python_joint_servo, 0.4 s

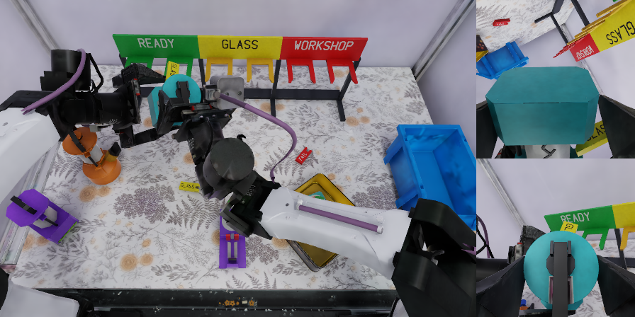R joints 57 108 72 54 38 10, 371 106 319, 91 32 26, 39 -85 -35, 70. L joints -4 94 76 -31 37 -106, 416 156 235, 50 -63 -60, 84 18 51, 98. Camera 14 7 708, 50 0 -87, 1 -100 1
right.servo_j([1.003, 1.880, 1.261, 0.939, 0.661, 0.170])
right.gripper.move(0.070)
left.servo_j([-0.066, 1.638, 1.330, -0.538, 0.646, -1.855])
left.gripper.move(0.098)

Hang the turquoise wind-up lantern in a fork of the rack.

right.servo_j([1.001, 1.876, 1.255, 0.973, 0.659, 0.170])
right.gripper.move(0.029)
left.servo_j([-0.056, 1.624, 1.333, -0.571, 0.654, -1.844])
left.gripper.move(0.099)
